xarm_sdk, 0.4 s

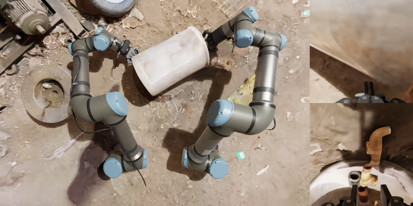R 711 -227 75, -30 58 -76, -89 -46 0, 36. L 643 142 19, -50 -78 -38, -86 49 13, 0. Camera 451 17 1110, -8 4 -100, -1 -100 -4
right.set_servo_cartesian([710.8, -227.3, 74.5, -179.9, 40.3, -62.7])
right.set_gripper_position(347)
left.set_servo_cartesian([643.5, 142.2, 18.9, 160.3, -66.5, -101.1])
left.set_gripper_position(0)

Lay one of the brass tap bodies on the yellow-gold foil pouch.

right.set_servo_cartesian([702.9, -207.6, 46.7, -180.4, 37.1, -65.6])
left.set_servo_cartesian([643.6, 142.2, 19.2, 160.5, -66.4, -101.3])
left.set_gripper_position(1)
